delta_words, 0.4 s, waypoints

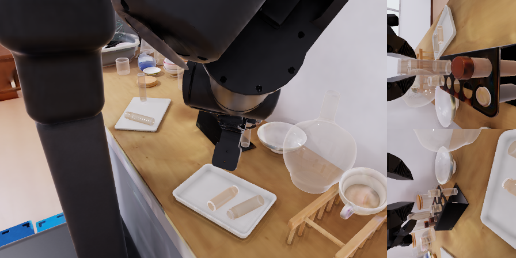R 124 365 657, 24 56 79, -94 -5 33, 37. L 97 395 888, 36 58 -73, 90 0 44, 29. Camera 580, 0 53 85, 100 0 0

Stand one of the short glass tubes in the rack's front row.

R right 0 tipaway 0 open 1 L left 2 down 5 near 3 tipaway 0 close 13
